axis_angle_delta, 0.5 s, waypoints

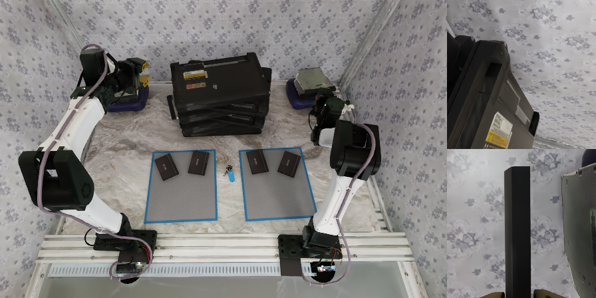R 560 -394 150, 99 -13 -9, -9 2 -100, 11. L 492 251 300, 82 -45 -37, 34 -13 93, 33. Camera -121 -32 853, 50 2 -87, 3 -100 -1

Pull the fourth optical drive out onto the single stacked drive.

right position: 1.1 -0.5 0.6; rotation: -0.32 -0.31 -0.90 5.6; gripper: 0.0
left position: -0.8 0.8 -6.6; rotation: -0.35 -0.77 -0.54 12.1; gripper: 3.3
